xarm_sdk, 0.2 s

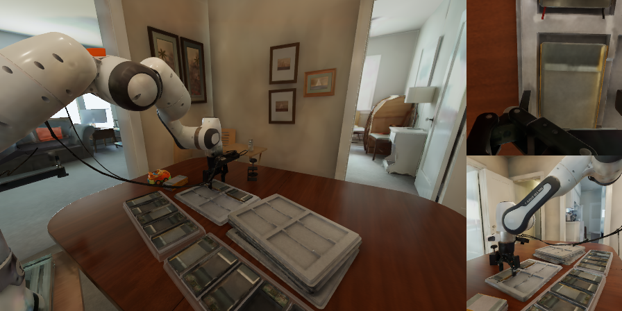R 701 221 16, 6 0 -100, -99 -11 -6, 88. Camera 181 -494 438, 64 72 -29, 74 -67 -2
arm.set_servo_cartesian([701.1, 220.8, 16.1, -176.6, -0.6, -83.5])
arm.set_gripper_position(850)

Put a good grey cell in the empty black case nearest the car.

arm.set_servo_cartesian([703.6, 222.8, 15.2, -176.3, -0.6, -83.9])
arm.set_gripper_position(847)
